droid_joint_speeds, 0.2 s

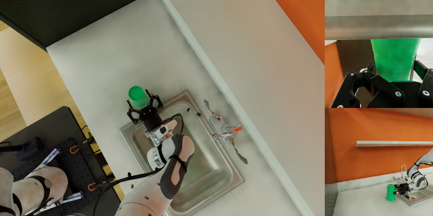R joints -48 57 33 -114 54 106 -156, 502 138 184, 0 100 1, -100 0 0, 86. Camera 510 -63 965, 7 12 -99, 86 -51 0

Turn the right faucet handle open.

[0.00, -0.01, 0.00, 0.00, 0.00, 0.00, 0.00, 0.00]
